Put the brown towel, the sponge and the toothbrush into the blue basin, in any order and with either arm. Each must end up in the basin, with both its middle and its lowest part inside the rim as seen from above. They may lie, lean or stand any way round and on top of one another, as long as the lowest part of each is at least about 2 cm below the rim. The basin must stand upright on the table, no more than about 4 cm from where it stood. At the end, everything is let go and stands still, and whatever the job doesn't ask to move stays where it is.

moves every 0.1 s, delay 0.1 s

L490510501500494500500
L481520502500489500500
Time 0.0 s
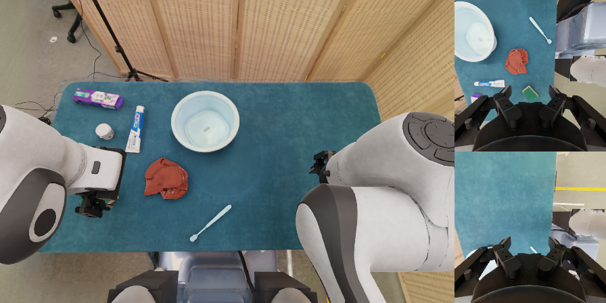C569 R555637278501600502501502400085e554556157 L433639279499600502496502400085e429556159

L466535503500480500500
L454549503499473500500
L444561504499468500500
L438568504499464500500
L437572504499463500500
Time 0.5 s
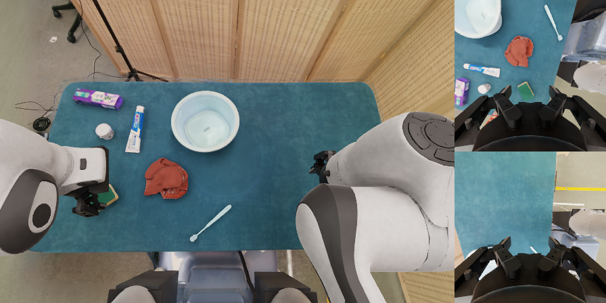C569 R555637278501600502501502400085e554556157 L420650280500600502523502403085e432553165

L438574504498462500500
L443577504498462500500
L448580504497462501500
L457577504497465501500
L465574504497468501500
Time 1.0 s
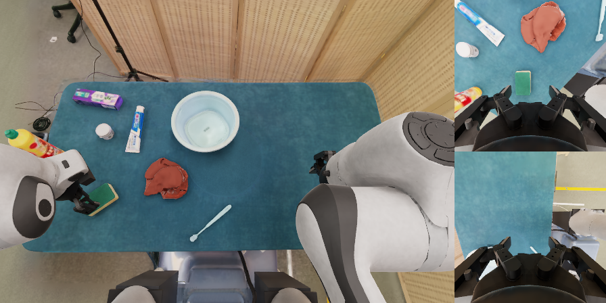C569 R555637278501600502501502400085e554556157 L398675281501600502565501424085e430548186

L474563504498479500500
L480552504498487500500
L487531504499493500500
L493514503500496500500
L496504503500497500500
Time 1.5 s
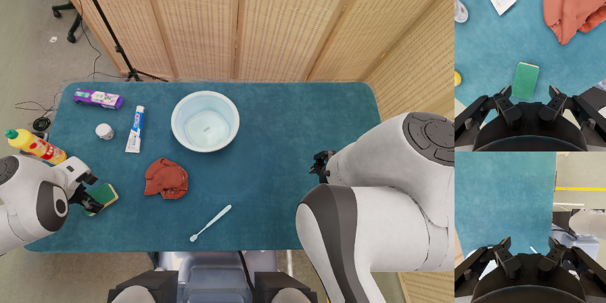C569 R555637278501600502501502400085e554556157 L390694281501600499580499439085e423548208

L498500503
L498500502
hold
hold
hold
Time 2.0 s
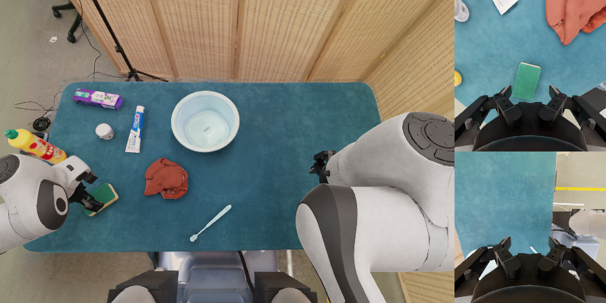C569 R555637278501600502501502400085e554556157 L390695282501600499580499440085e422549209

hold
hold
hold
hold
hold
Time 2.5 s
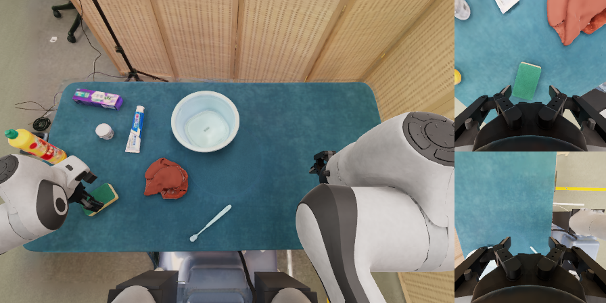C569 R555637278501600502501502400085e554556157 L390695282501600500581499441085e422549210

L496509502500511500500
L491517504500522500500
L488527505500525500500
L487535506500523500500
L490537505500516500500
L493537504500510500500
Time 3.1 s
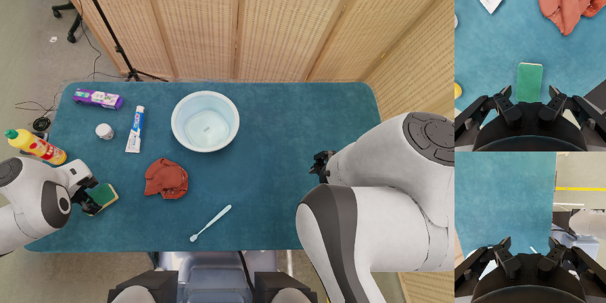C569 R555637278501600502501502400085e554556157 L387701282501600500569500427085e419550216

L495530503500506500500
L497524503500505500500
L499513502500504500460
L501505501501504500460
L501500501501504500460
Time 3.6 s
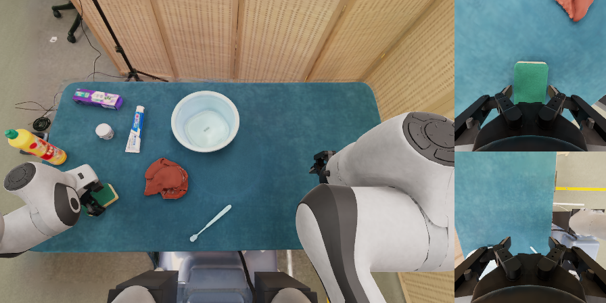C569 R555637278501600502501502400085e554556157 L386710282501600499566499425077e416554226

L501498501501504500460
L501498501501504500460
L501499501501504500460
L501486501501504500460
L501474501501504500460
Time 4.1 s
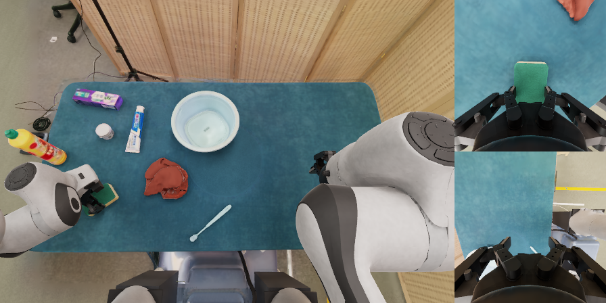C569 R555637278501600502501502400085e554556157 L386710282501600499565499424056e416554226

L502459500
L503448498
L502456496
L503468494
L503482491
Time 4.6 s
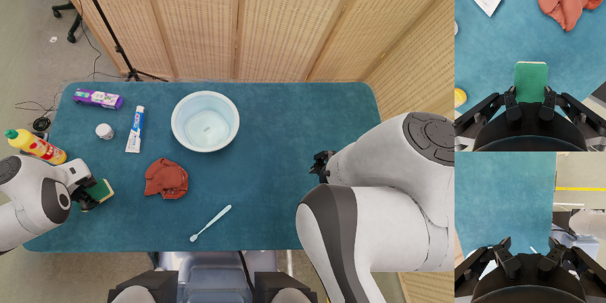C569 R555637278501600502501502400085e554556157 L385700285501600501563501423056e419551217

L505493489
L504497489
L504498490
L503496492
L503496496
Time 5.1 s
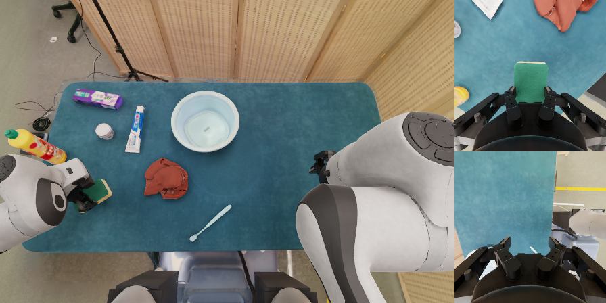C569 R555637278501600502501502400085e554556157 L386697283501600500563500422056e420550214

L502496498
L502497500
hold
hold
hold
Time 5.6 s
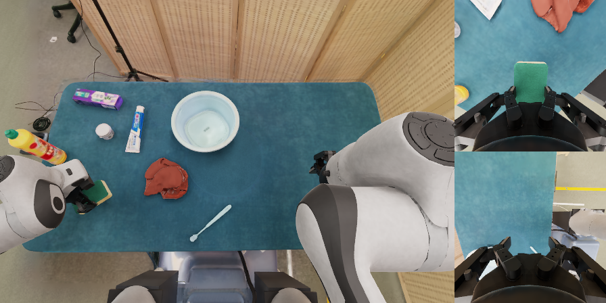C569 R555637278501600502501502400085e554556157 L386696282501600500563500422056e421549211

L499502501
L499502501
L499502501
L499502501
L499502501
L499502501
L499502501
L499502501
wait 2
L499500502
L499500502
L499499502
L506490508
L513480513
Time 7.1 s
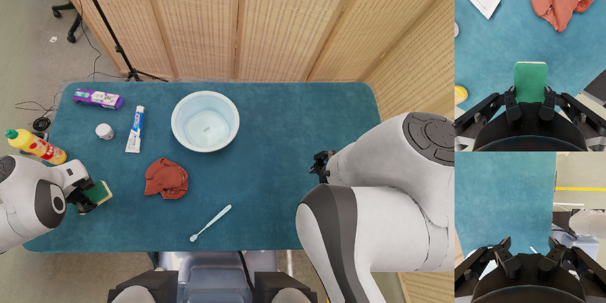C569 R555637278501600502501502400085e554556157 L386696282501600500563499422056e421549211

L524468519
L533457523
L544449529
L551446533
L561453540
